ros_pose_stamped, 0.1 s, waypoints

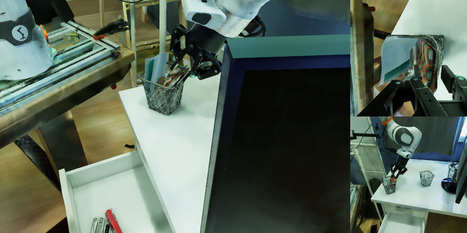R 362 207 132, -51 -8 -86, 85 12 -52, 35. Camera 717 -219 501, -48 55 -68, 75 66 0
pose: {position: {x: 0.3619, y: 0.2073, z: 0.1315}, orientation: {x: -0.631, y: -0.728, z: 0.206, w: 0.171}}
gripper: {position: 0.0352}

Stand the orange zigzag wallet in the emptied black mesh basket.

pose: {position: {x: 0.3611, y: 0.2076, z: 0.1316}, orientation: {x: -0.635, y: -0.725, z: 0.200, w: 0.176}}
gripper: {position: 0.0319}
